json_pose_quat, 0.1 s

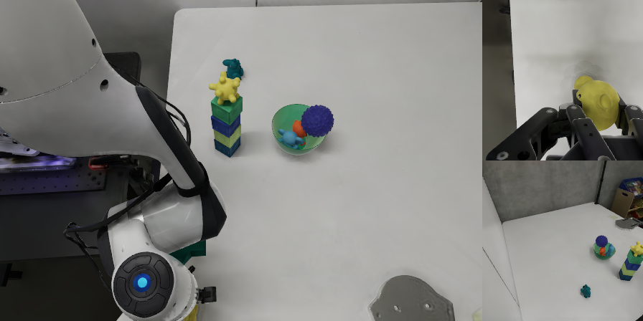R 346 -413 68, -2 1 -100, 100 0 -2, 34. Camera 461 -462 789, 3 46 -89, 100 -6 0
{"arm": {"position": [0.346, -0.413, 0.068], "rotation": [0.009, -0.707, -0.708, 0.002], "gripper": 0.034}}

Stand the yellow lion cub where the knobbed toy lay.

{"arm": {"position": [0.409, -0.377, 0.101], "rotation": [0.001, -0.636, -0.772, -0.003], "gripper": 0.000}}
